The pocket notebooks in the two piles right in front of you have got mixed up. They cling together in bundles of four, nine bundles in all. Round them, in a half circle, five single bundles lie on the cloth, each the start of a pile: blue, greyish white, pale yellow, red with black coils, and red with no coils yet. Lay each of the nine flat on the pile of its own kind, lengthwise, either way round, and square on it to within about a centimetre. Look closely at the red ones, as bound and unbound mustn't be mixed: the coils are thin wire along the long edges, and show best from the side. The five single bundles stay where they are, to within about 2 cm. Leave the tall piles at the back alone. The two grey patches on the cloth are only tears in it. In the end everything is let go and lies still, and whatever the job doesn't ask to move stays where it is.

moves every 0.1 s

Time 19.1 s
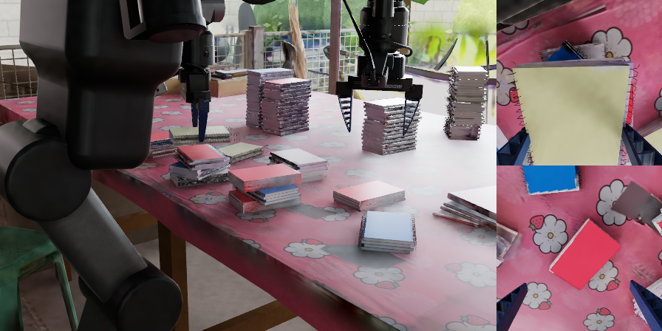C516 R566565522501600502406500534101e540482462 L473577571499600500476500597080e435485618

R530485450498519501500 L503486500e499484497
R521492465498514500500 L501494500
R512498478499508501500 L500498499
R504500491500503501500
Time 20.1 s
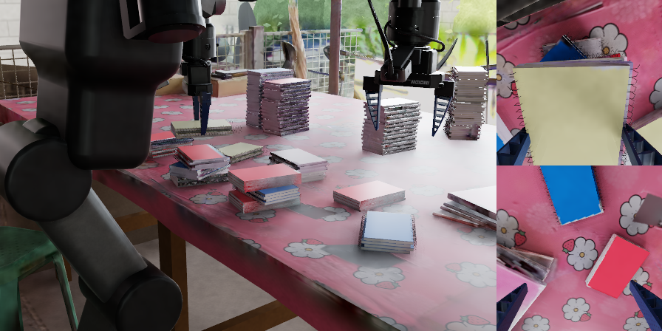C516 R574562509500600500413500549101e538480454 L475574573500600500474500597080e433481618

R491502502499502500500 L517501542500485500490
R483504505499505500500 L522504558500479500490
R467508512500508500500 L525508569501475500490
R454511517501511500500e498490499 L525511570500474500490
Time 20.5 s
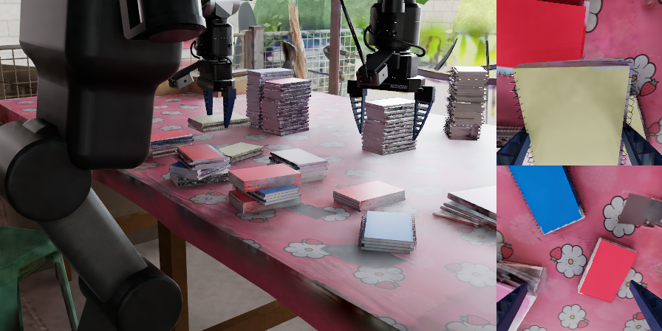C516 R564565512500600500420500560101e538480454 L485576597500600500446500584080e428483620

R444513519500512500500e499491504 L524519568500475500490
R443513518499513499500 L523527564500477501490
R441514521500512500500 L515535543500484501490
R440515520501512500500 L508539526500490500490
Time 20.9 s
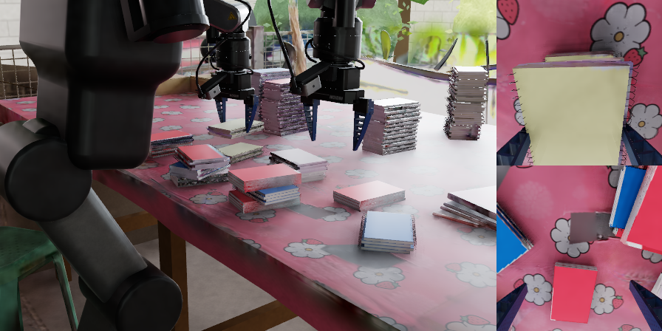C516 R540571520500600500436500577101e538478459 L494587619501600500425501566080e432490620

R441516520500512500500 L501533510499496501490e507526498
R440517520500512500500 L498524504e503520499
R446517519500511500500 L500515499
R450516516500509501500 L500510500
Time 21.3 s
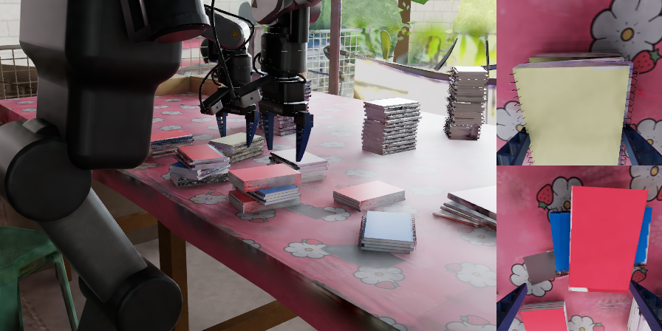C516 R517578528500600500454500589101e539481471 L494595621500600499423500564080e434497619

R467513512500506500500 L500505500501500500522
R480510507500502500500e499512516 L499503500501500500522
R492505503e500509506 L499502500500501501515
R496502501 L498502501
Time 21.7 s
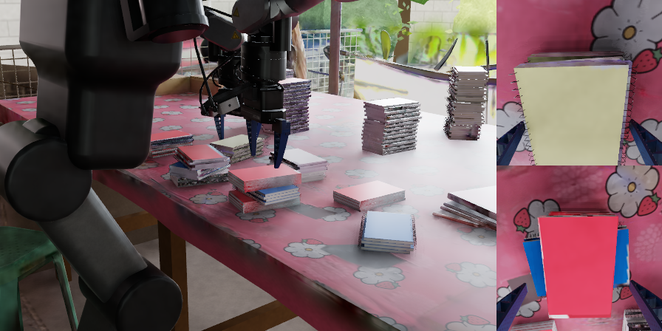C516 R510582530500600500458500591101e539485478 L494596621500600500424500565100e434497619

L498501500
hold
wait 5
R500507500 L499487501
R500515500500501500500 L499474502
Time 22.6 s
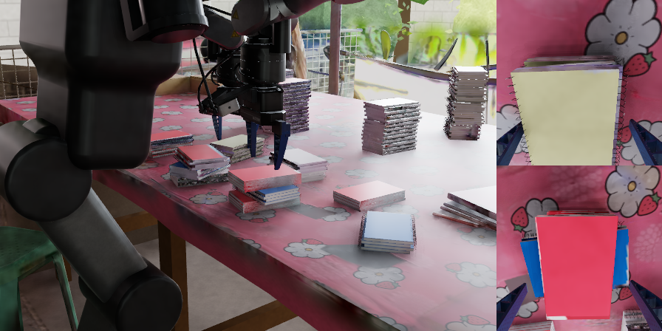C516 R510584531500600500458500591101e539486479 L492594621498600500424499564100e433495619

R499519499 L495450515
R499519499 L487433526
R499515499500501500491 L484434534
R500511498500501500491 L484442532
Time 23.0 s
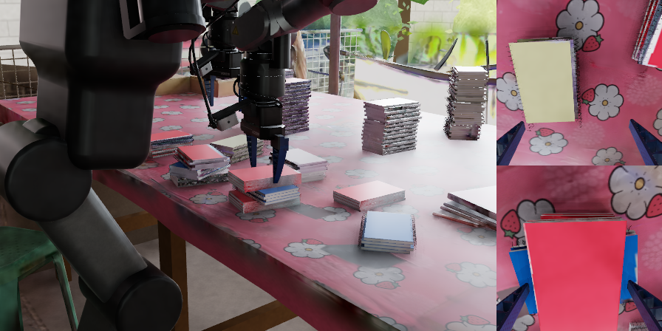C516 R510590531500600500459500591095e539490480 L486570632498600500424499565100e424485621

R500506499500500500466 L487463525
R500502500500500500470 L493480517
R500494500500500501483 L497492507
R500487500500500501483 L501495503
